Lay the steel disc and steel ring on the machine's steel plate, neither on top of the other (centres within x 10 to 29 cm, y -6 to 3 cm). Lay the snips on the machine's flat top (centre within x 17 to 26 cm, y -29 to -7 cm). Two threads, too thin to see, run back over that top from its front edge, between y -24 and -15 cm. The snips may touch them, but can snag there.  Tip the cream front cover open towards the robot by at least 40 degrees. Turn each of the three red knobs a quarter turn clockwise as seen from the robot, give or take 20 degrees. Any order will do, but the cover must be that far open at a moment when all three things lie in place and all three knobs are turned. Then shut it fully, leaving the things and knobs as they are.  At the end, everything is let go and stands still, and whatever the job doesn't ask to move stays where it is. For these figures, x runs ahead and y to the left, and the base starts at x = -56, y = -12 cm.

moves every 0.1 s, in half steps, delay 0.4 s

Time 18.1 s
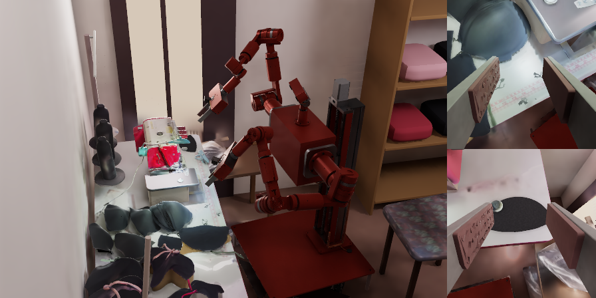C534 R473849833438578498495498600047e551762890 L496837697446582515526500596038e554829654 E489531

R473558488501504494500 L516494488
R482542499 L503498496
R492520501
R500506500
hold
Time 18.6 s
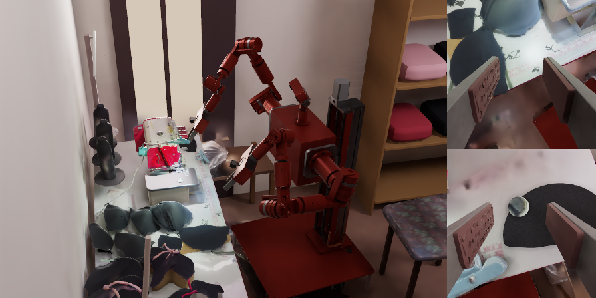C534 R463868822450587503506501600047e530764870 L509833687445582514524499597038e559828645 E489531

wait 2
R486514500
R472528500
R476530501
R484526500
R492520499
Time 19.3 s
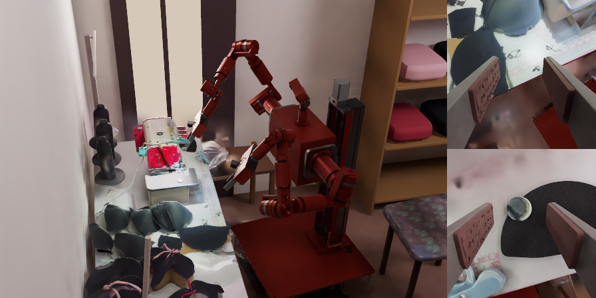C534 R461872822450586503506500600047e526766867 L509832687445582514524499597038e559827645 E489531

R498514500
R500506500498500500470
R500502500498500500470
R500500500500500500486
R500500502500500500489
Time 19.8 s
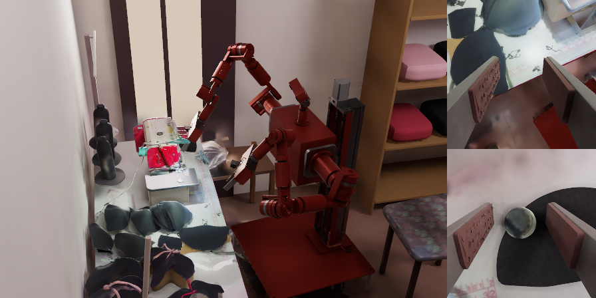C534 R456878822450586503506500600047e521768865 L509832687445582514524499597038e559827645 E489531

R500500500500500500489
R500500500500500500489
R502484500
R504468501
R518462499
R529460498
R525466497
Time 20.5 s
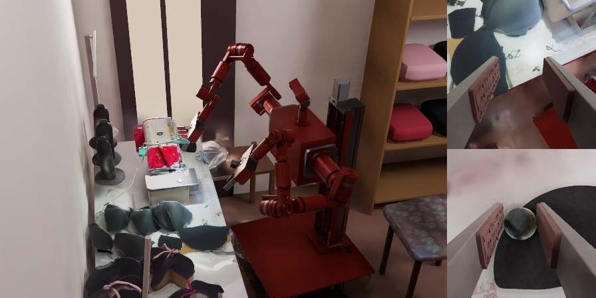C534 R457878823450586503506500600029e522768866 L509832687445582514524499597038e559827645 E489531

R518474499
R510486499
R502496498
hold
hold
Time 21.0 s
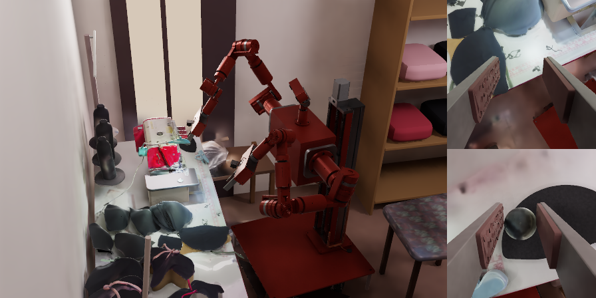C534 R462868822450586502507501600029e527765869 L509832687445582514524499597038e559827645 E489531

hold
R509494479500494500490
R516488458500488502490
R527478425499482504490
R536470402499476506490
R540466393497474506490
R538466390497474506490
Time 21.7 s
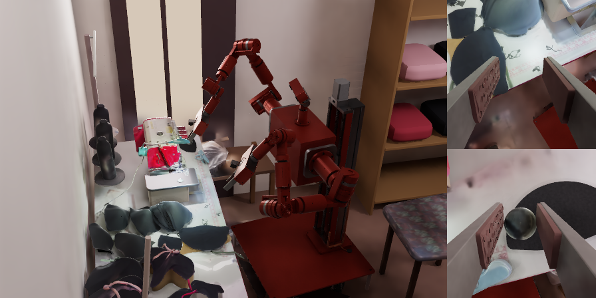C534 R464867818449586500502501600029e529764867 L509832687445582514524499597038e559827645 E489531

R532468387499474508490
R528468387499474508490
R522468386497472506490
R516468385497472506490
R509468384499474506490
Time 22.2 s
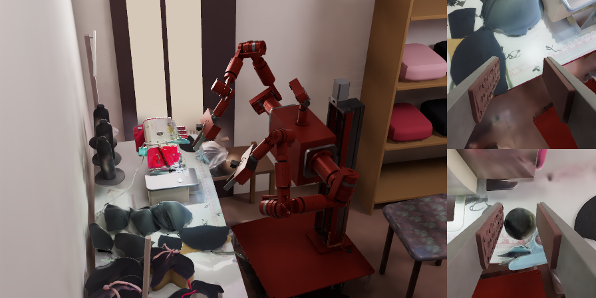C534 R474858788446583486478502598028e533764857 L509832687445582514524499597038e559827645 E489531

R505470383499474506490e467534447
R501474391497476506490e465536451
R499474397497476504490
R496480413499480504490
R496488429499486504490
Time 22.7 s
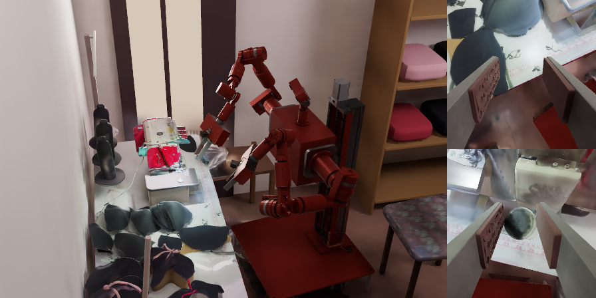C534 R478848756446579470453502588028e531769843 L509832687445582514524499597038e559827645 E489531

R484504439500490502490
R471516445500492500490e467548459
R469524459e466548467
R473532474
R484528486
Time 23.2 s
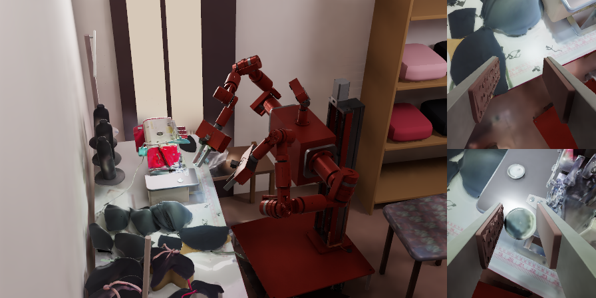C534 R476843733449576460439501579028e525778831 L509832687445582514524499597038e559827645 E489531

R493524493
R496512497
hold
hold
hold
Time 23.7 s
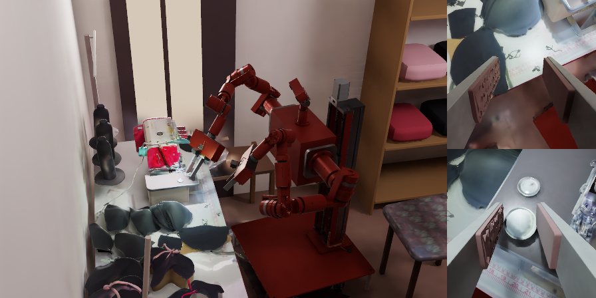C534 R470850727450577459437501578028e520786825 L509832687445582514524499597038e559827645 E489531

R500500500500502500514
R500500500500502500514
R500500500500500500505
hold
hold
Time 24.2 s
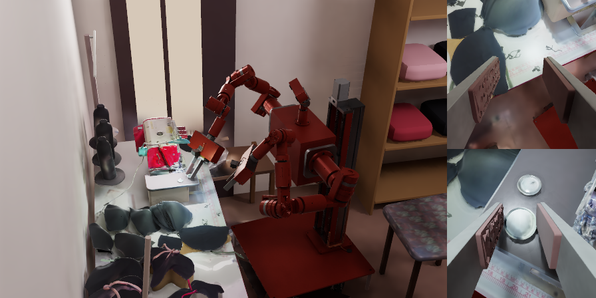C534 R470850727450577459438501578036e520787824 L509832687445582514524499597038e559827645 E489531

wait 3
R509480507
R518460515
R532456529500498502500
R544462543500496502500
R538474558498486500500e484460585
R528484571496476499500e462468610
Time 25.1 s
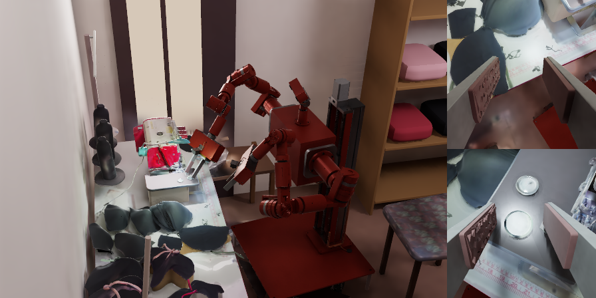C534 R471847728450577460438501578042e520784828 L509832687445582514524499597038e559827645 E489531

R522490588496468501500
R520496600496462501500
R515500609494458499500
R510506617494454499500
R499516617494454499500
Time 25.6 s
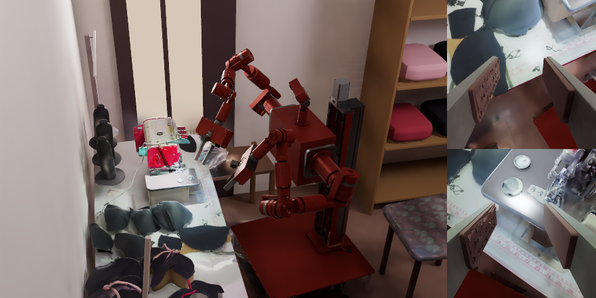C534 R482842745458576450425501566042e516777851 L509832687445582514524499597038e559827645 E489531

R491522616494454499500
R480530614494454499500
R474538613494456497500
R471542615494456497500
R472542613496454497500
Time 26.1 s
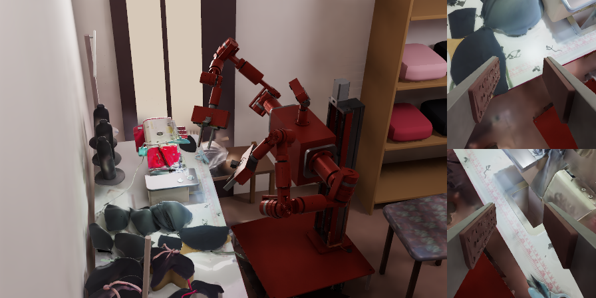C534 R483844776483573434403501525042e504790892 L509832687445582514524499597038e559827645 E489531

R473542607496458497500
R478536600496460497500
R482530580498468498500
R488526559498476498500
R495534534498482500500
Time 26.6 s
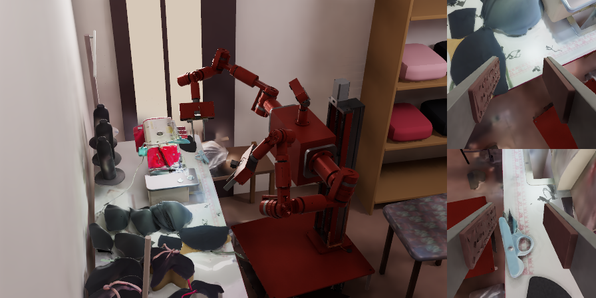C534 R477855807514571431402500480042e500814915 L509832687445582514524499597038e559827645 E489531

R502542516498486500500
R506538499500492500500
R508532483
R506518487
R503504496
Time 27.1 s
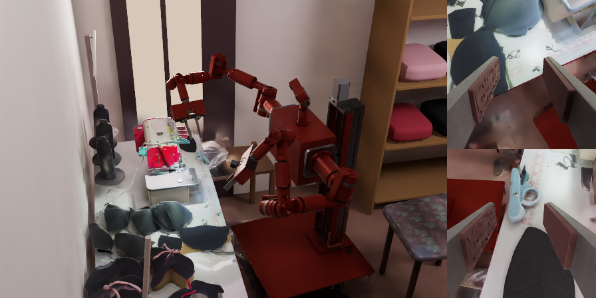C534 R474865821530569435409499458042e499822917 L509832687445582514524499597038e559827645 E489531

hold
hold
R508514487
R514530474
R516536472
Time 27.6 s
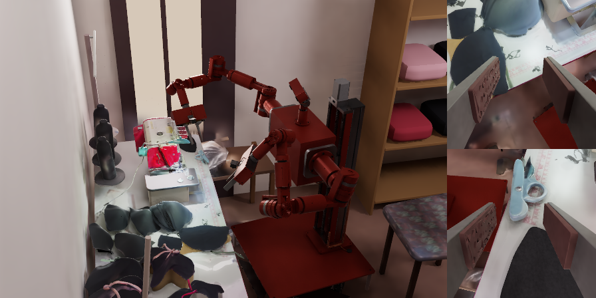C534 R475868819531569435410499457042e497824916 L509832687445582514524499597038e559827645 E489531

R516536472
R511528481
R506518489
R503508496500500500471
R502502500500500500471
R500500500500500500487
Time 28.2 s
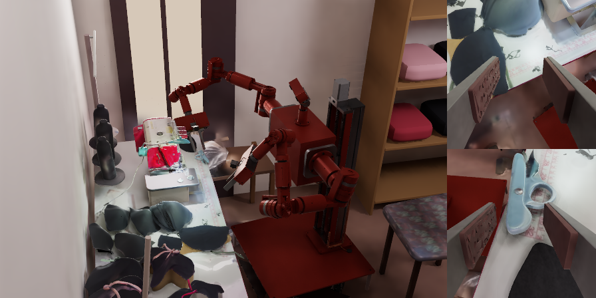C534 R479877812531569435410499457042e496826915 L509832687445582514524499597038e559827645 E489531

R500500500500500500489
R500500500500500500489
R500500500500500500489
R500480502
R497460506
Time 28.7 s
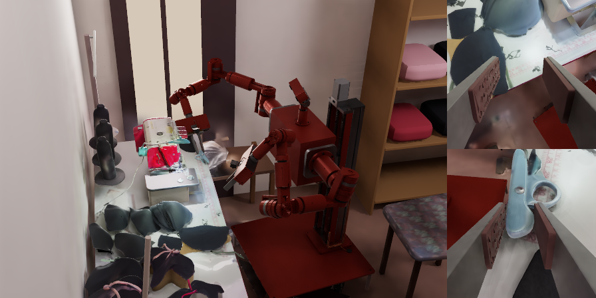C534 R479878811531569435410499457024e496826915 L509832687445582514524499597038e559827645 E489531

R492444513
R489434519
R492448515
R495464509
R497482506
R500496500
hold
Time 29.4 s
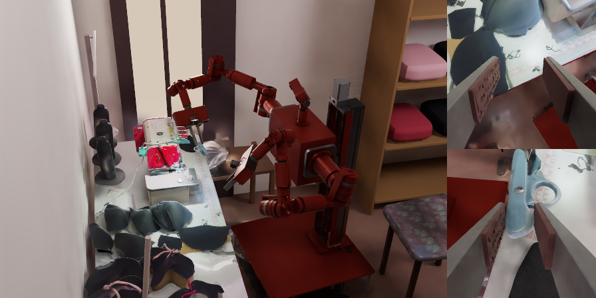C534 R478866815531570435410500457024e497822915 L509832687445582514524499597038e559827645 E489531

hold
R491476505500504498490
R482456512500510498490
R471426518498516502490
R462402523500520502490
R460392525500522500490
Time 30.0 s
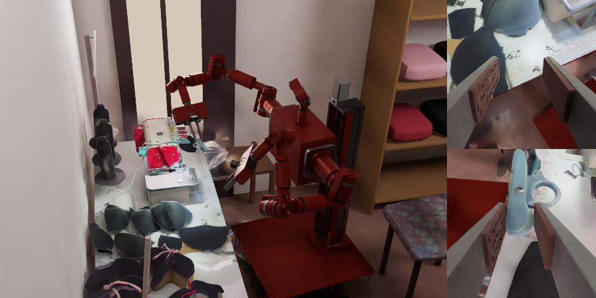C534 R476862816531570435409501458024e498819915 L509832687445582514524499597038e559827645 E489531

R460390525500522500490
R458390526500522502490
R458390526500522502490
R462396523500522500490
R465404521500520500490
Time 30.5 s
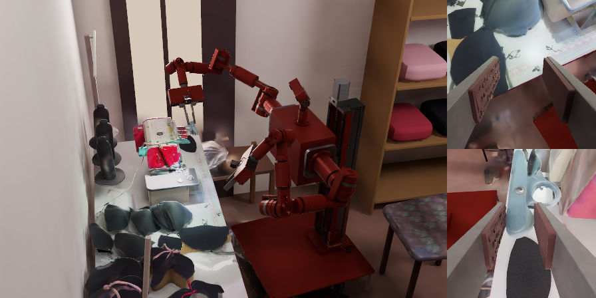C534 R467836822518569430403501476024e500810913 L509832687445582514524499597038e559827645 E489531

R458422508500520502490
R452436495500520502490
R443472472500518500490
R438504453500518500490
R441518433502516500490
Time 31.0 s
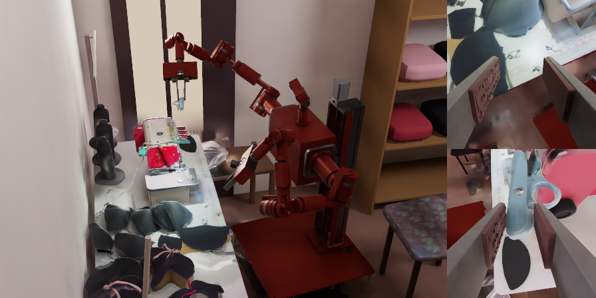C534 R455810828503569428400501497024e501798904 L509832687445582514524499597038e559827645 E489531

R445522419500514500490
R462520414500508500490
R476516414
R485510419
R490508426
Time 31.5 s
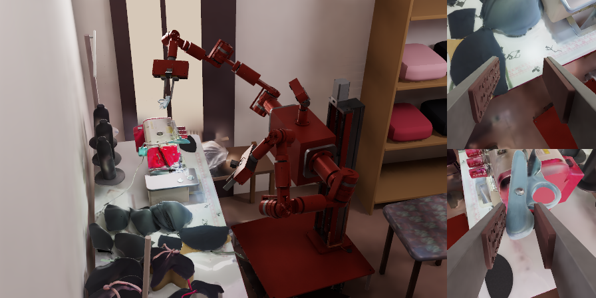C534 R439809815490569428401500514024e498793889 L509832687445582514524499597038e559827645 E489531

R494512445
R496516459
R497516475
R500518484
R499510494
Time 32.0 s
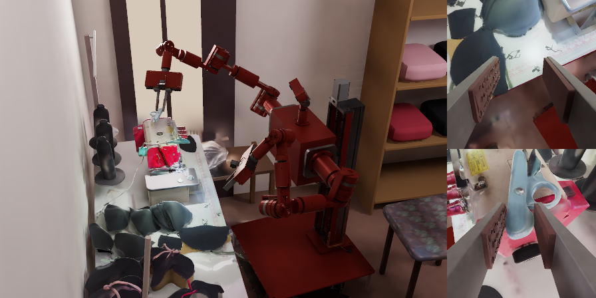C534 R435812795489569429401500515024e495794874 L509832687445582514524499597038e559827645 E489531

hold
hold
hold
R500500500500500500514
R500500500500500500514
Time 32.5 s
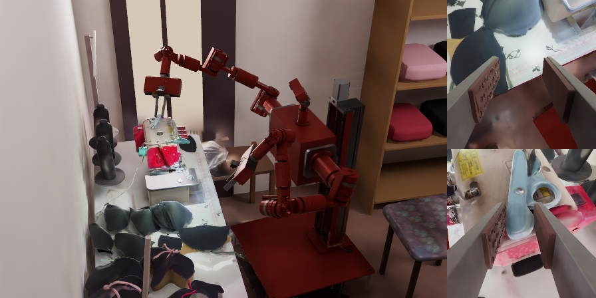C534 R434815791489569429401500515024e494795872 L509832687445582514524499597038e559827645 E489531

R500500500500500500505
hold
hold
hold
hold
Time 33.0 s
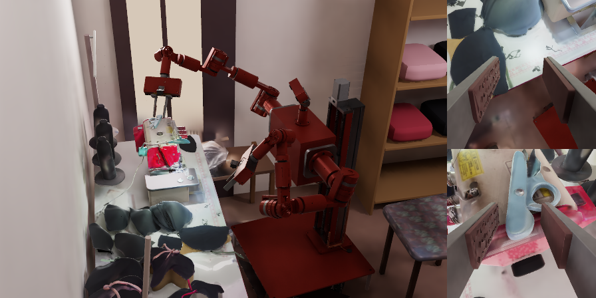C534 R434815791489569429401500515037e494795872 L509832687445582514524499597038e559827645 E489531

hold
R501484510
R501466518
R505472533
R510484546
R513490564500502502500
R518492573499504506500
R527498554500514516500
R523502520500512516500
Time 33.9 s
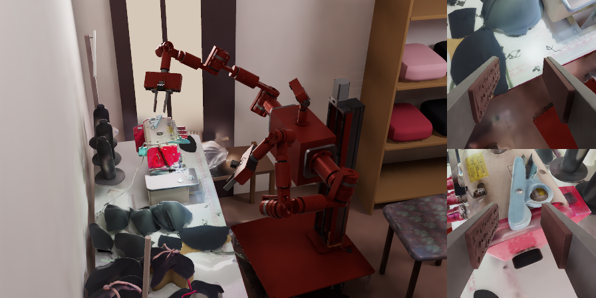C534 R435810798489569429401500515037e496793875 L509832687445582514524499597038e559827645 E489531

R530506518499516522500
R544514504499526532500
R550510491499526536500
R551512485499526538500
R551512483501526538500
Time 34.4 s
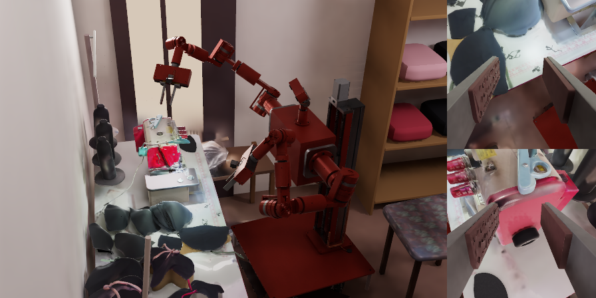C534 R442812808473567431404487526037e503793900 L509832687445582514524499597038e559827645 E489531

R549512481503526539500
R548514478503526539500
R544514474502524541500
R543516470502524541500
R539516465503526539500e565404338
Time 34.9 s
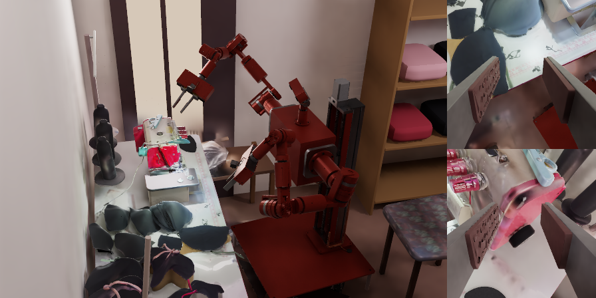C534 R456816804435551443424458550037e519785909 L509832687445582514524499597038e559827645 E489531

R536520459505526539500e565422295
R534522458507524537500
R532524458505522535500
R522522461504518529500
R511522463505514523500
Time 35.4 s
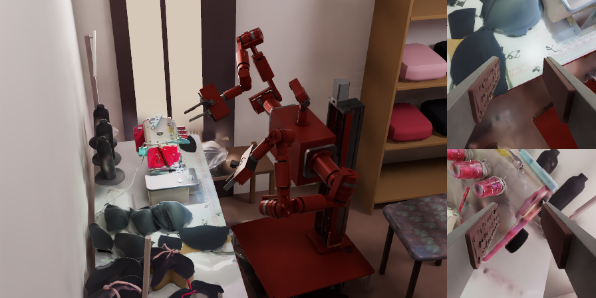C534 R467820796409522465459438566037e533766880 L509832687445582514524499597038e559827645 E489531

R494516471502508512500
R483512477e455526473
R487504490e456516496
R496504497
hold
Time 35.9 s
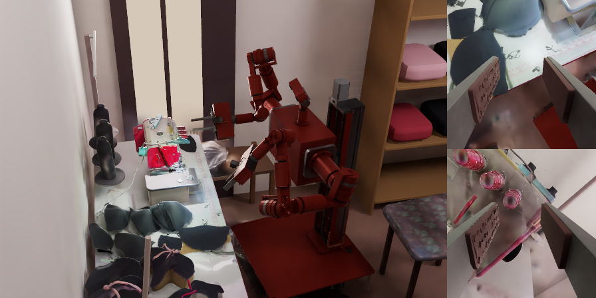C534 R470826787402501480485429569037e540767839 L509832687445582514524499597038e559827645 E489531

hold
R486498496500502502493
R473498492500502502493
R469500492500500500495e457516506
R471500492e448518511
R475502494
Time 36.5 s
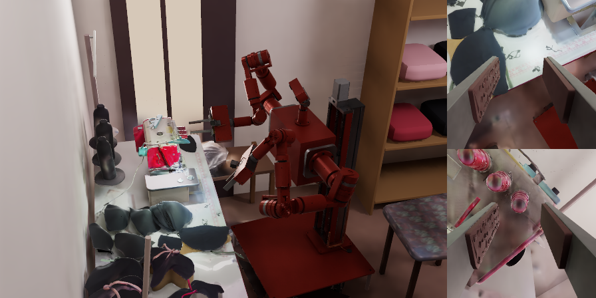C534 R467826785402500481486430570033e534770837 L509832687445582514524499597038e559827645 E489531

R480502495
R490500499500500500481
R498500500500500500481e484508502
R500500500500500500490e486508502
R500500500500500500490
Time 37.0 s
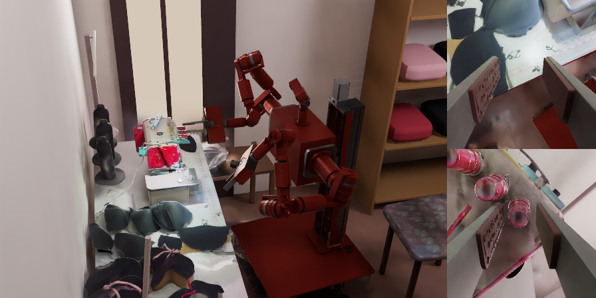C534 R460826783402500481486430570028e527773838 L509832687445582514524499597038e559827645 E489531

R500500500500500500490
R500500500482500497490
R500500500465500493490
R500500500441500488490
R500500500421500485490e441532514
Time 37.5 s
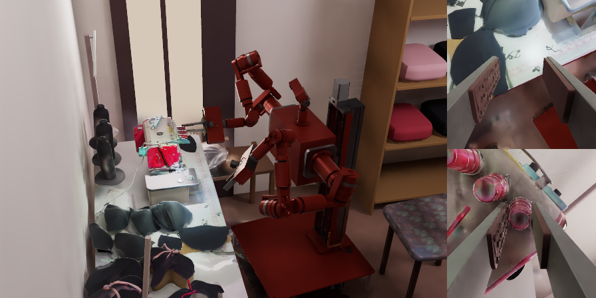C534 R460826783402500481486430570020e524774839 L509832687445582514524499597039e559827645 E489531

R500502500415500484490e438540513
R498502502412500481490
R498502500412500481490
R500502500411500483490
R500500500423500485490
